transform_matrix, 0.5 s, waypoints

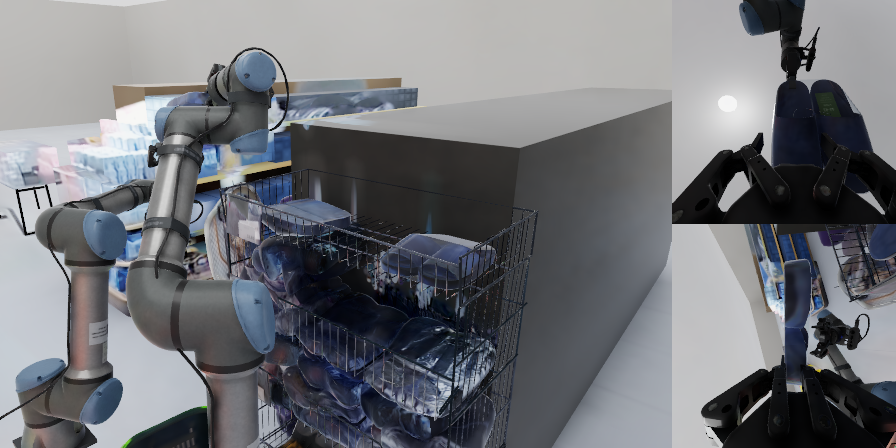R 417 82 1564, 23 95 -23, -25 -17 -95, 19. L 425 239 1452, 5 -52 85, 94 -27 -22, 87. Camera -279 -1003 1648, 69 65 -31, 68 -73 0
right matrix: 0.939 -0.254 0.232 0.417 -0.279 -0.166 0.946 0.082 -0.201 -0.953 -0.227 1.564; gripper: 0.019
left matrix: -0.348 0.936 0.046 0.425 -0.806 -0.274 -0.525 0.239 -0.479 -0.220 0.850 1.452; gripper: 0.087

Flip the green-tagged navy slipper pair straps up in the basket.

right matrix: 0.939 -0.254 0.232 0.414 -0.278 -0.166 0.946 0.085 -0.202 -0.953 -0.227 1.566; gripper: 0.000
left matrix: -0.333 0.942 0.038 0.427 -0.802 -0.263 -0.536 0.240 -0.495 -0.209 0.844 1.458; gripper: 0.088
